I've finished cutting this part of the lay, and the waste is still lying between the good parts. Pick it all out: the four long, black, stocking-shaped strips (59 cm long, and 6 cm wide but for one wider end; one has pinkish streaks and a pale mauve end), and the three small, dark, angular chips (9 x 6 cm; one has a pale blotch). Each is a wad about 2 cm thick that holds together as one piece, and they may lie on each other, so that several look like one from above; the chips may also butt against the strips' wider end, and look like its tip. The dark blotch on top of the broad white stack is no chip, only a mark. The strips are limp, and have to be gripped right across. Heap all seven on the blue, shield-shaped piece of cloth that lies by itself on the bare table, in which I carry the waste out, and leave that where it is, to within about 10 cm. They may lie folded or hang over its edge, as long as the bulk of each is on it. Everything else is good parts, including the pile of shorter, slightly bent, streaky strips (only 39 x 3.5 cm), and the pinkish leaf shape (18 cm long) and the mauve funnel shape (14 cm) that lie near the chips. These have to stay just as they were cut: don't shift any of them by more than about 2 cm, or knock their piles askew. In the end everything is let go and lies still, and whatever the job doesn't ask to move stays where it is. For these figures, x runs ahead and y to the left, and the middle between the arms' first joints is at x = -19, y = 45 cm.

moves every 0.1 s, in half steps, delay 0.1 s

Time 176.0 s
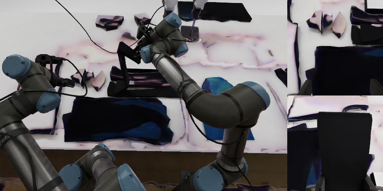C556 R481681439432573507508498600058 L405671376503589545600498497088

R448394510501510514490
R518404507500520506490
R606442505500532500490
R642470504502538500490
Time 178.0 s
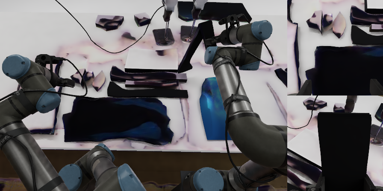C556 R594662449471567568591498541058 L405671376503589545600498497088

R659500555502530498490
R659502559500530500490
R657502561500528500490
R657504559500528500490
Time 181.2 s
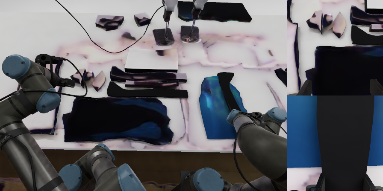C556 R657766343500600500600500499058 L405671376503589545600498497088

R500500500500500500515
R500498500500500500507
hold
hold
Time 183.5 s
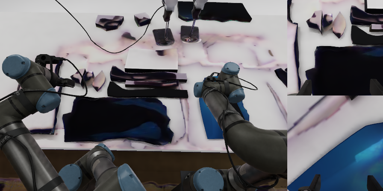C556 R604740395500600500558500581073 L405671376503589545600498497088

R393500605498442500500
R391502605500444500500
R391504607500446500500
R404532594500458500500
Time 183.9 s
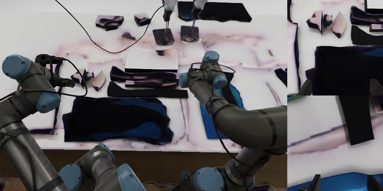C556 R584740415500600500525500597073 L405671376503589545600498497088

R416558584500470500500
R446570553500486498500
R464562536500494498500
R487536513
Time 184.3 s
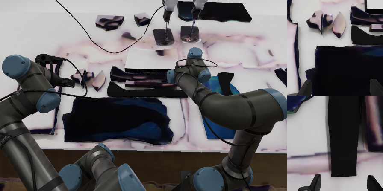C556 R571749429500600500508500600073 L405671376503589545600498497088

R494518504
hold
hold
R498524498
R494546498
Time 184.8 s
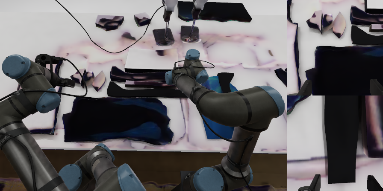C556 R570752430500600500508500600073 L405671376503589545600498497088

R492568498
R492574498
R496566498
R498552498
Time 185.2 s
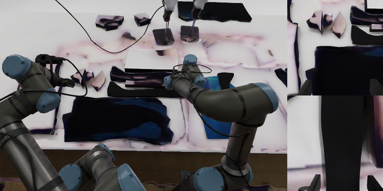C556 R568763430500600500508500600073 L405671376503589545600498497088

R498534498
R500528498
R500518498
R500514498
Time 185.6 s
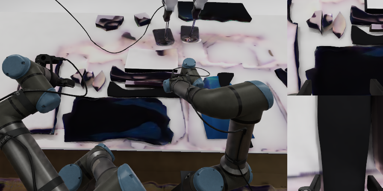C556 R568769430500600500508500600073 L405671376503589545600498497088

R500508498498500500461
R500508498498500500461
R500504500498500500464
R500504500500500500474
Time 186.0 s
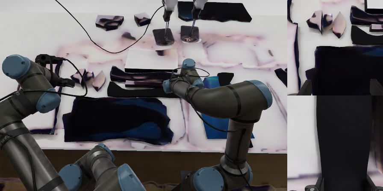C556 R568771430500600500508500600060 L405671376503589545600498497088

R502504498500500500475
R502504498500500500475
R502504498498500500475
R502502498
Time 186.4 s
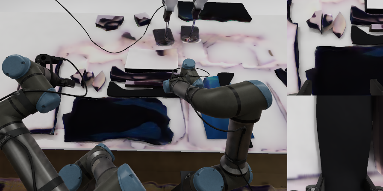C556 R568771430500600500508500600059 L405671376503589545600498497088

R502502498
R502504498
R502504498
R502502498
R502502498
R502504498
R502504498
R496478498
R492452498
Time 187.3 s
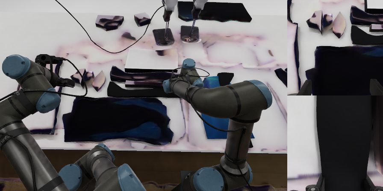C556 R568771430500600500508500600059 L405671376503589545600498497088

R466410504502500508490
R446388506503500514490
R422372510503500518490
R416370510503500520490
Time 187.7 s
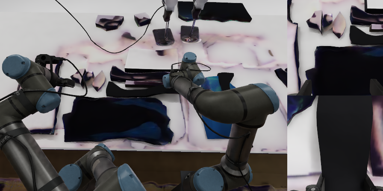C556 R561755430495600500508500600059 L405671376503589545600498497088

R402374510503500524490
R396378511503500526490
R386386511503500528490
R384390513503500530490
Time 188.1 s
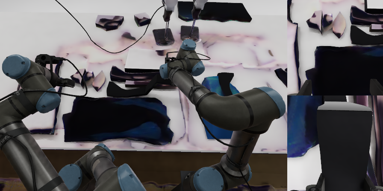C556 R544733432480598502508500600058 L405671376503589545600498497088

R380396513503500530490
R378396514503500530490
R372400512503500532490
R370404512504500534490
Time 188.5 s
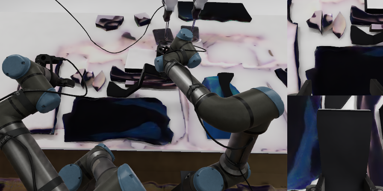C556 R522714435462592504508499600058 L405671376503589545600498497088

R369410514504500534490
R367414514504500534490
R365416514503500532490
R365416514503500530490
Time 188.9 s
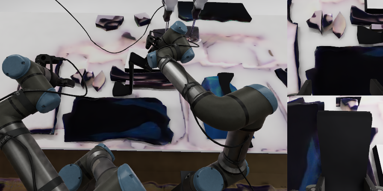C556 R498697437443582506509499600058 L405671376503589545600498497088

R369412514503500528490
R370410514503500528490
R388394511503500520490
R404380508501500514490
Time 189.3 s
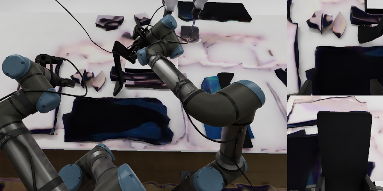C556 R474681440429570508509498600058 L405671376503589545600498497088

R486390507500512506490
R554412508500524504490
R626454506500536500490
R644476505500540500490
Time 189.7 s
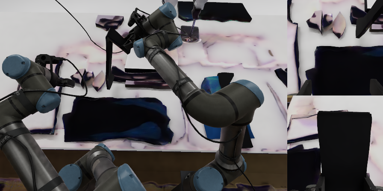C556 R473663442427567515518498598058 L405671376503589545600498497088

R658498505500544500490
R656496505500544500490
R658496505502542500490
R658496505500542500490
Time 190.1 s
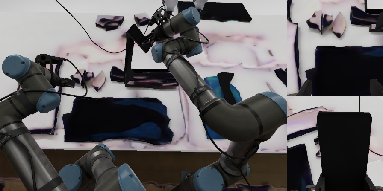C556 R502662443434567534544498590058 L405671376503589545600498497088

R658496507502542500490
R656496507500542502490
R657498513500542500490
R659498517500540500490
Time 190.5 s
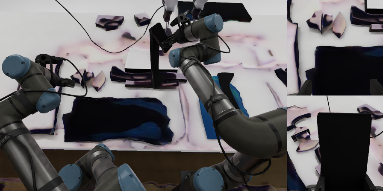C556 R530662444445567550566498575058 L405671376503589545600498497088

R657498525500540500490
R657500529502538500490
R654500539500536500490
R652502543500534500490
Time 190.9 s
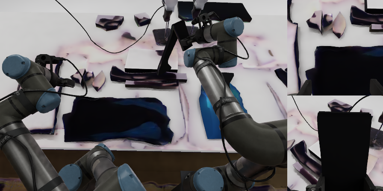C556 R559662449459567562583498556058 L405671376503589545600498497088

R649502553500534500490
R647504555500532500490
R645504563500530500490
R645504567500530500490
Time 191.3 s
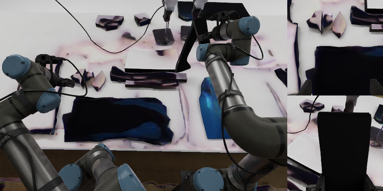C556 R586663458473567569593498538058 L405671376503589545600498497088

R643506570500530500490
R643506570500530500490
R640522538498528500490
R636536508494526500490
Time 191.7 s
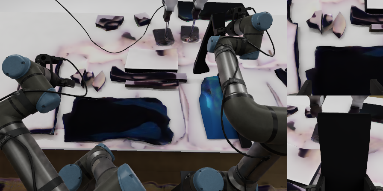C556 R613664470487567573598498520058 L405671376503589545600498497088

R593556440490518498490
R553568397488510499490
R518574363486502499490
R518568363486500499490
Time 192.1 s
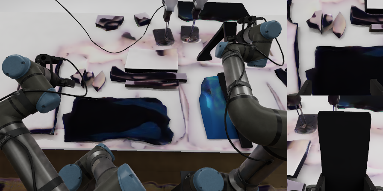C556 R628675459495572569600498510058 L405671376503589545600498497088

R512568361484500499490
R512572361484500499490
R512572361480500499490
R512574361476500497490
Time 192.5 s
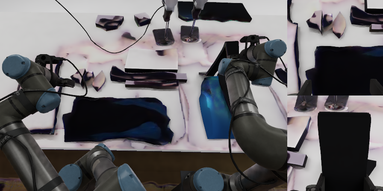C556 R631688434495579561599498510058 L405671376503589545600498497088

R512574363472500497490
R512576363470500497490
R512578365470500497490
R510584365470500497490
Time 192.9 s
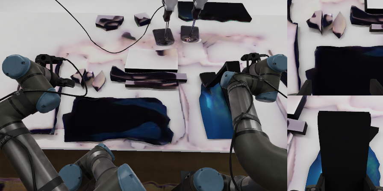C556 R633702408496589546599499510058 L405671376503589545600498497088

R510588371472500497490
R510592373472500497490
R510594375472500497490
R510596375470500497490
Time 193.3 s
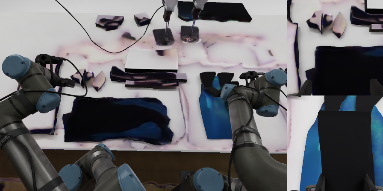C556 R634719385498596529599499510058 L405671376503589545600498497088

R511602379472500499490
R509606385474500499490
R509616393478500499490
R508620404478500497490
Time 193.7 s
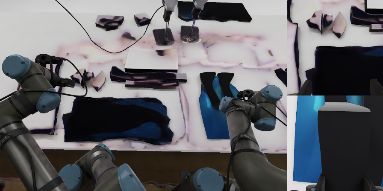C556 R636738363499599512599500511058 L405671376503589545600498497088

R506622418482500497490
R505616430484500499490
R504594454492500500490
R503574472
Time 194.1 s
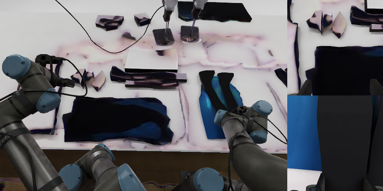C556 R637759348500600501599500511058 L405671376503589545600498497088

R502538492500500500515
R502518496500500500515
R502502500500500500515
R500500500500500500507
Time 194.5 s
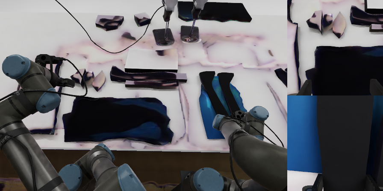C556 R637766346500600500599500511070 L405671376503589545600498497088

hold
hold
hold
hold
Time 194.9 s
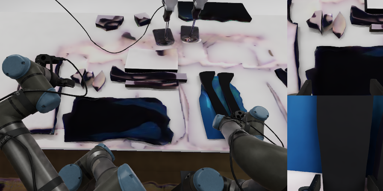C556 R637767346500600500599500511073 L405671376503589545600498497088

R500476500
R500452500
R498408506
R495384512500496500500
R474384551500484500500
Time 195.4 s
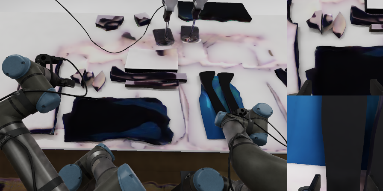C556 R637756346500600500599500511073 L405671376503589545600498497088

R456406584500472500500
R437446617500460500500
R434474627500456500500
R428494633500454500500
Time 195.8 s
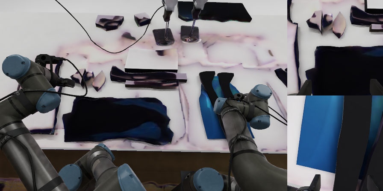C556 R629741362500600500596500529073 L405671376503589545600498497088

R428494633500454500500
R428492633500452500500
R430492633500452500500
R430492633500452500500
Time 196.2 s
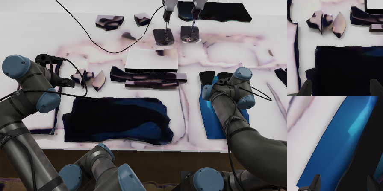C556 R616739387500600500583500556073 L405671376503589545600498497088

R430494633500452500500
R428494633500452500500
R428494633500452500500
R428494633500452500500
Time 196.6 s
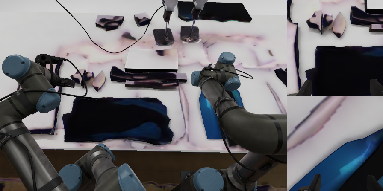C556 R603738411500600500562500578073 L405671376503589545600498497088

R428496633500452500500
R428496633500452500500
R428494631500454500500
R430496631500454498500
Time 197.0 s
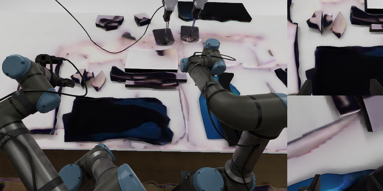C556 R590736436499600500536500593073 L405671376503589545600498497088

R430500633500456498500
R437530619500466500500
R445556603498474500500
R463568566498488500500
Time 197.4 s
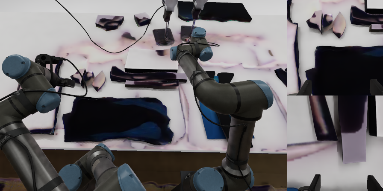C556 R577738459500600500512500599073 L405671376503589545600498497088

R476560543500494500500
R493536514
R494516508
hold
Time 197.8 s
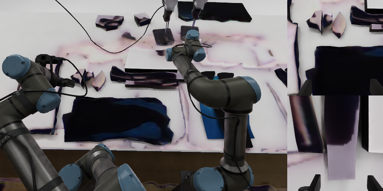C556 R573747466500600500508500600073 L405671376503589545600498497088

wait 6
R498522498
R496544498
R494568498
R492574498
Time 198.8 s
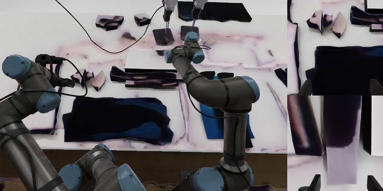C556 R573752466500600500507500600073 L405671376503589545600498497088

R494564498
R498548498
R502532498
R502526498
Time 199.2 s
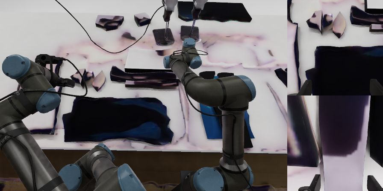C556 R572763466500600500507500600073 L405671376503589545600498497088

R502518500
R500514500
R500508500500500500461
R502504498500500500461
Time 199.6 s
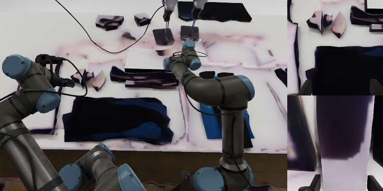C556 R572766466500600500507500600072 L405671376503589545600498497088

R502502498500500500463
R502502498500500500474
R502500498498500500475
R502500498498500500475
